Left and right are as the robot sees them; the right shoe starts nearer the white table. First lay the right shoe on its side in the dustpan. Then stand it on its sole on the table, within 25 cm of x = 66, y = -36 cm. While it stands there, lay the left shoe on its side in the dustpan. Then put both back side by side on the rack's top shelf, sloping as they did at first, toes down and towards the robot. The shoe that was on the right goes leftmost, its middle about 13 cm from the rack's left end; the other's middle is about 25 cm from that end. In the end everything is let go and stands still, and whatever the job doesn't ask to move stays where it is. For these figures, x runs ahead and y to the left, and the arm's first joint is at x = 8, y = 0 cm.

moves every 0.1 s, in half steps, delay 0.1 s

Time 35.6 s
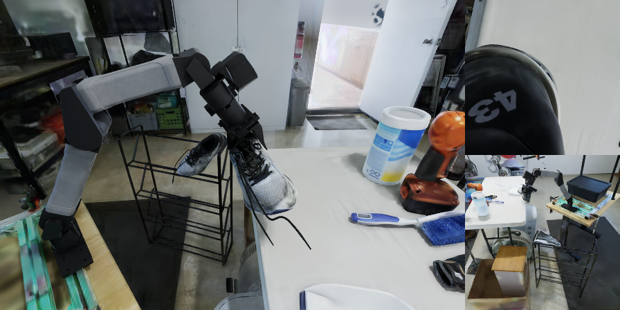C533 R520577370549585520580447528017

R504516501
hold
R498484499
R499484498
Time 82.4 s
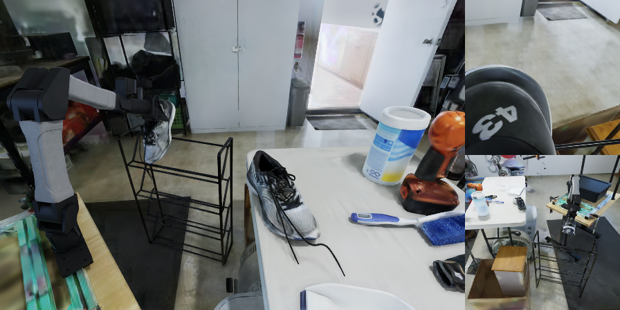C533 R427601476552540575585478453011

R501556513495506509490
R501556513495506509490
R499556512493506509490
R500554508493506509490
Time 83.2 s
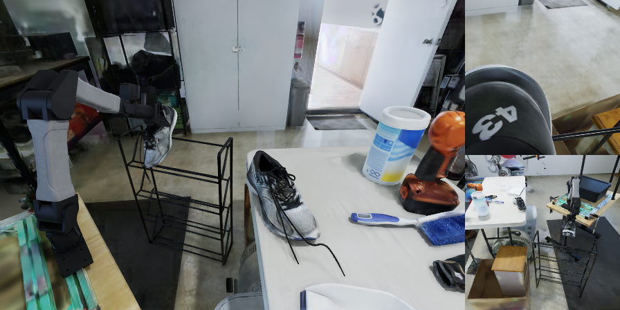C533 R427608477553544573585480451011

hold
hold
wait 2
R509518521502494499490
R517536544504488499490
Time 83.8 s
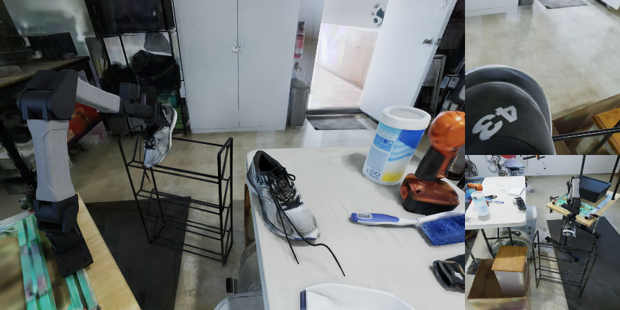C533 R427608478553543573585481450011

R515538544502488499490
R517552544500484500490
R523550550502482501490
R523534544504484499490
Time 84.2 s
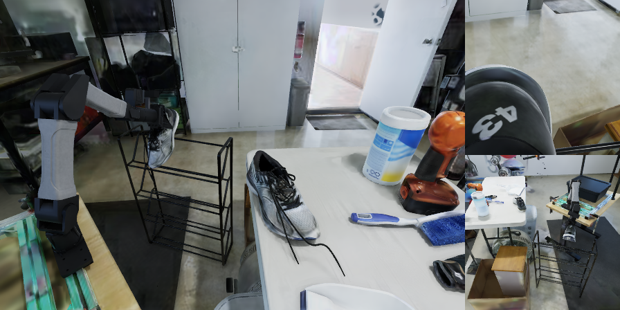C533 R428615487548541577587483454011

R522534541502484499490
R516532540502484499490
R515528542504484499490
R512532530502486501490
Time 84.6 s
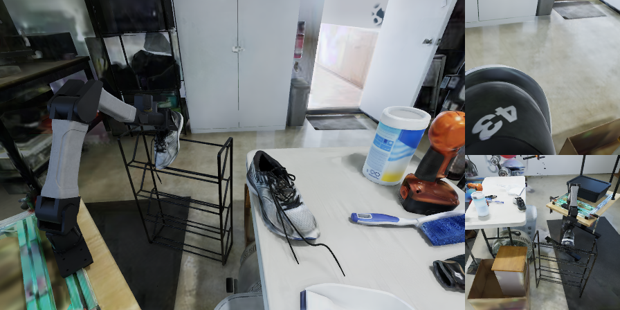C533 R431621493545540580589484458011

R512530522500490500490
R512526518501492498490
R509516513502494499490
R510512509502494499490
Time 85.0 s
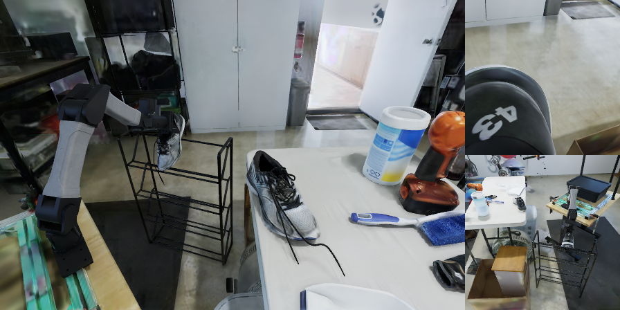C533 R431626496543540581590484460011

R510512509
R512514510
R512518510
R513516506
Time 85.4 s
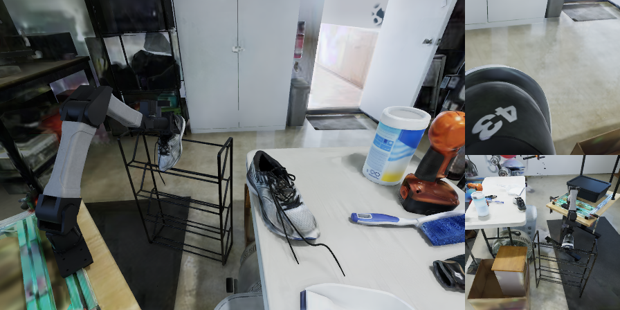C533 R432627497542539582591485461011

R512512503
R512512501
R512512501499496498505
R510512501
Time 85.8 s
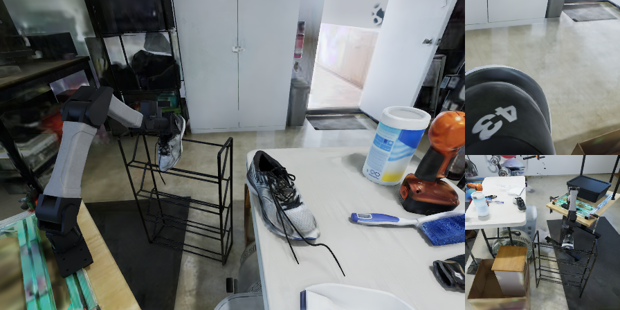C533 R432627498542539582591485461011

R510512501
R509512498
R507512498
R505512495496500499514
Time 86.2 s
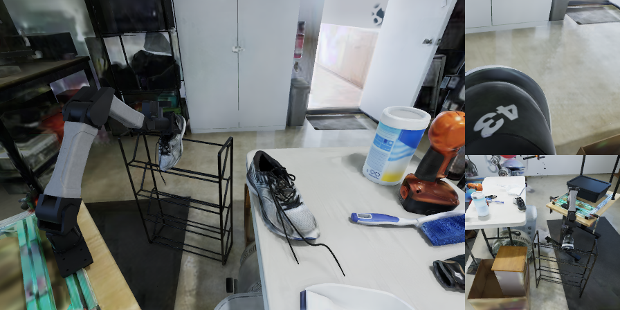C533 R432627499540538583591486462011

R504512495
R502512492496500499496
R498516491496502501487
R496512493
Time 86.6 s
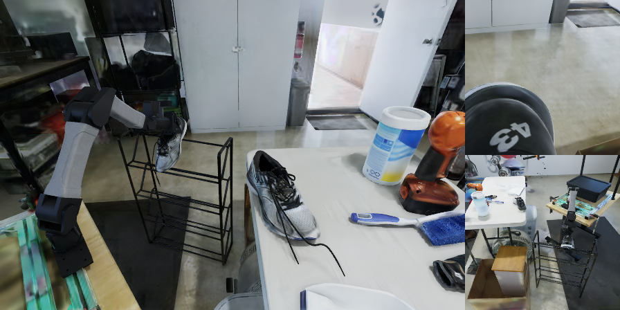C533 R433627499540537584592484463014

R496512493
R496510493
R496510493
R496510493497502503508
R496510493497502503508
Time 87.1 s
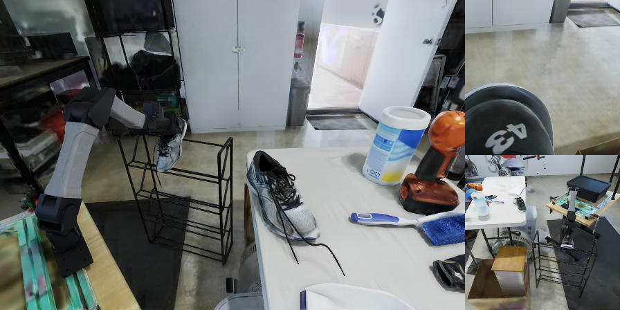C533 R434627499541537583591483463017

R495510495
R493510496
R495508496
R497508495
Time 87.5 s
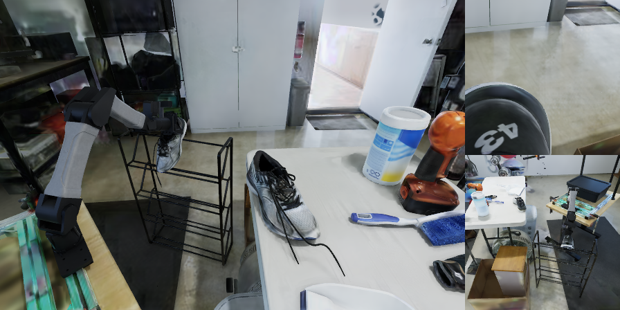C533 R434628499541538583591484462022

R497508495498498501510
R495508495498498499510
R495508495498498499506
R497506495
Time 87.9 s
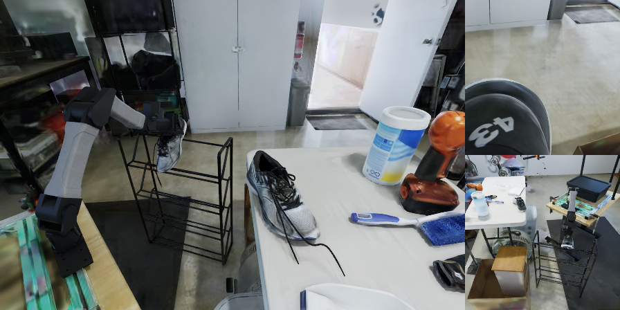C533 R433629498541539582591484462033

hold
R499494502
R499492504
R499492504
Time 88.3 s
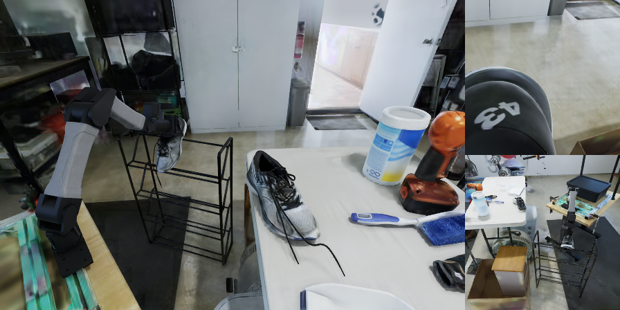C533 R433630497541540582591484462033

R499492504
R501492504
R501492502
R501492502
R499492504
R497494503
R499494504
R499494502
R499494502
R499494502
R499494502
R499494502
R499494502
R499494502
R502494501
R493488490
R483480479
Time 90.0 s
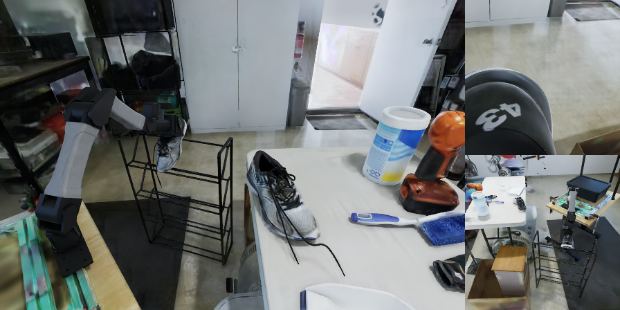C533 R433630497541539582591484462033

R475470462
R468450458
R464430452506500500500
R463424446506502500500
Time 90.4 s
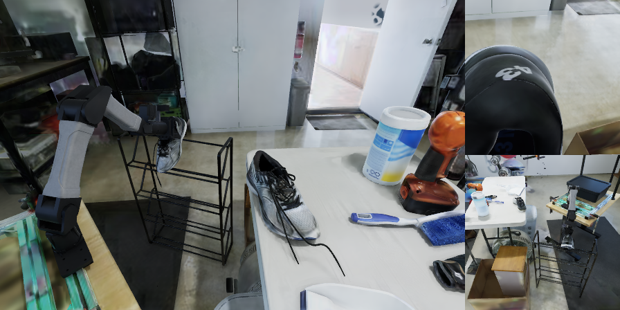C533 R429628489539542582592483464033

R465426440506504500500
R466430436506506500500
R478454454504506501500
R491474474504506501500
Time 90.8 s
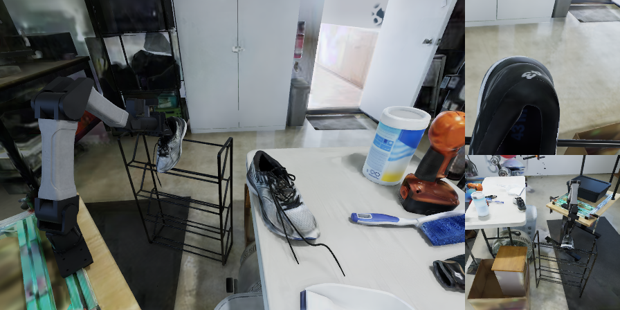C533 R423618481539539583592483465033

R499490487501506502500
R501500488499506502500
R501496490501506502500
R500496492501506502500
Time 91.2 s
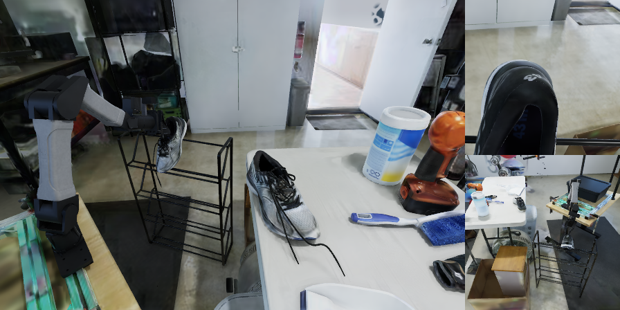C533 R423618480540539583592483464033

R500492494
R501488498
R499490498
hold
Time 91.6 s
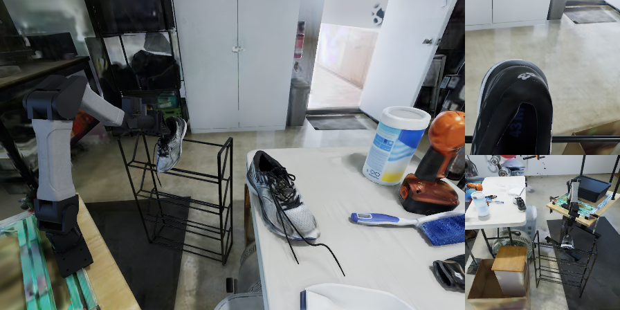C533 R423616480541538583591484462033

R498504499
R498506499
R500504500
R500504500
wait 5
R494478471
R485452444
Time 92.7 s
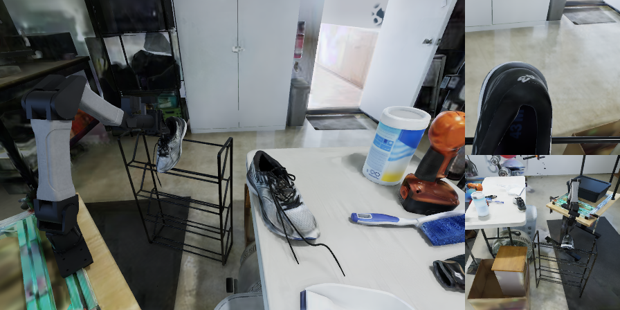C533 R423617478541540582591484462033

R495430422499498498500
R507410423502496494500
R528424429498494493500
R544452431490492491500
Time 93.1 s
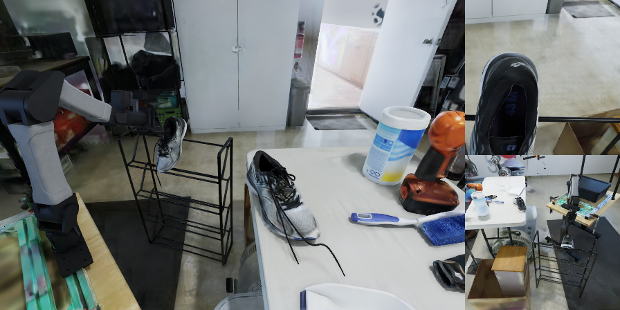C533 R422605464541541581591482463033

R553472436486490490500
R553482438484488489500
R552480442484484489500
R556478443486484490500
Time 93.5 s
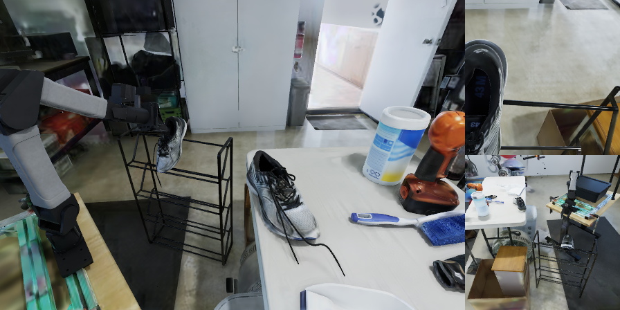C533 R431602452542548577591477465033

R541480459490484491500
R540480461490484491500
R542482456486482490500
R554476447487482488500
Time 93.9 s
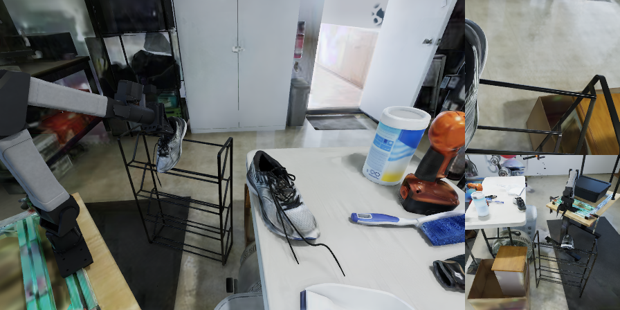C533 R439601443540554574592472471033

R545468465493484488500
R546460469496482486500
R549458466493482488500
R562450457492484485500
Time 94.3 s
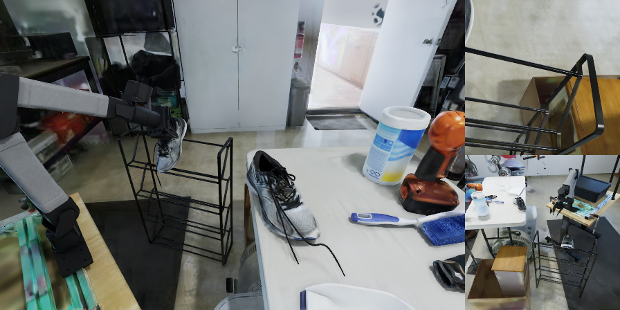C533 R446602432537561570592469477033

R555440476499484483500
R555436476499482481500
R556440470497482482500
R568442459495482482500
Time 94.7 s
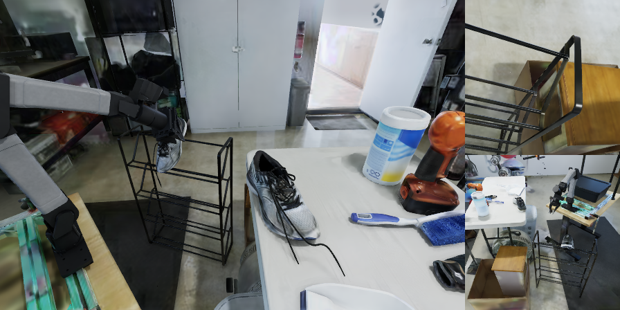C533 R454599424536565567592466483033

R558444473499484483500
R557444475497482481500
R559448469495482482500
R570450457490482483500
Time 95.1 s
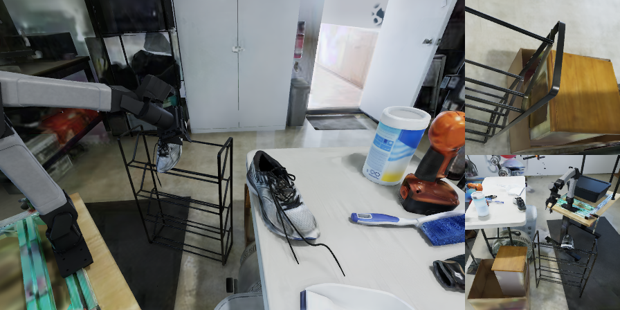C533 R461595415536567565592462489033

R563456470494484484500
R564464472492482483500
R564476466489482487500
R575474457487484486500
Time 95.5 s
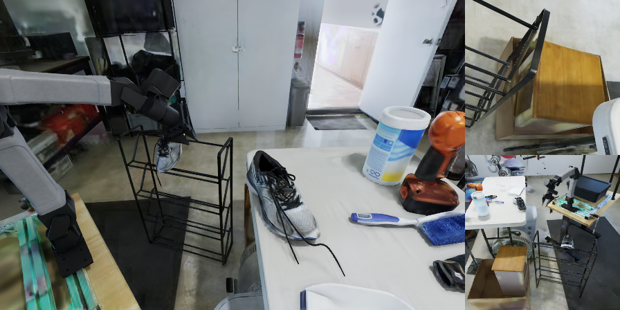C533 R469590407536569562591458495033

R565474468492484485500
R564470470490484485500
R566472465487482486500
R579470454488484484500
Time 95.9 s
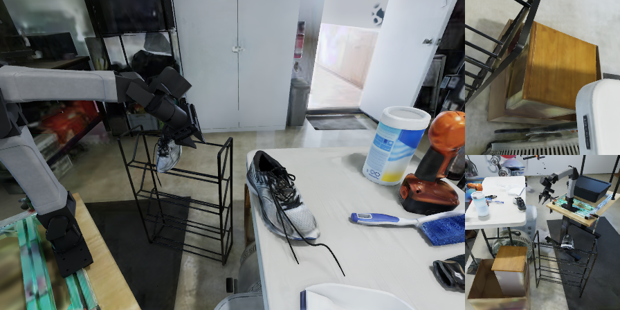C533 R477587398535573559589455502033

R570474464490486485500
R569476463490484485500
R569476461487482486500
R581474450487484486500
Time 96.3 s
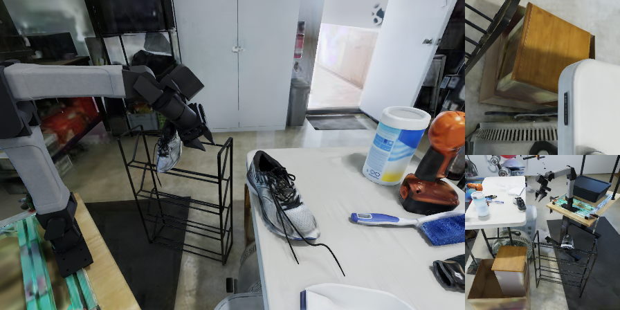C533 R485585390535576555588453508033

R569478461490486485500
R569478461490484485500
R568478457487484486500
R582476446486484484500
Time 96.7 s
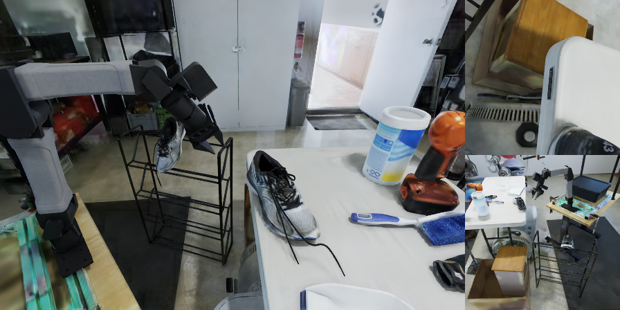C533 R494582382536578551586451515033

R570482457489486487500
R570484457487486486500
R573484454487486486500
R584482445485486485500
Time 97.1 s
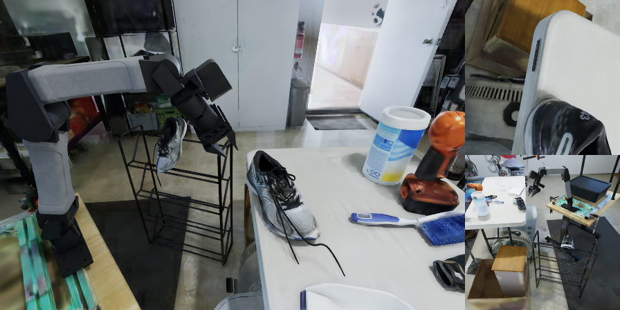C533 R502579374537580547583449522033

R566488456489488489500
R574500467489488487500
R574506475489488489500
R577512476488490490500
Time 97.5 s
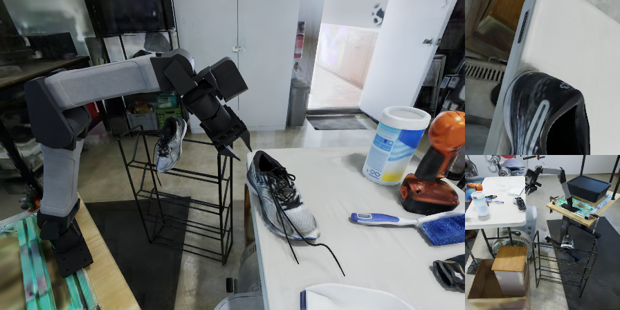C533 R512577368538581545580447528033

R568522482491494493500
R558524492493496494500
R549522497495496495500
R542520499495498495500
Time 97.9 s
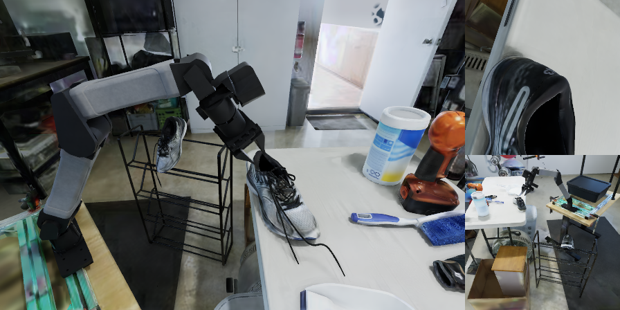C533 R519579367539581543578446531033

R535518500497498497500
R535518500
R535518500
R534520499
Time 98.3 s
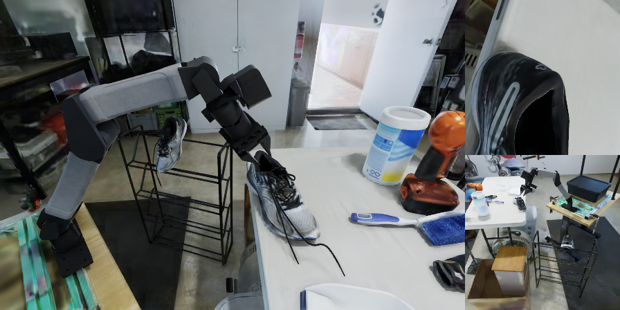C533 R522580367539581543578446532033

R531522500
R527518499
R521516500
R519514499
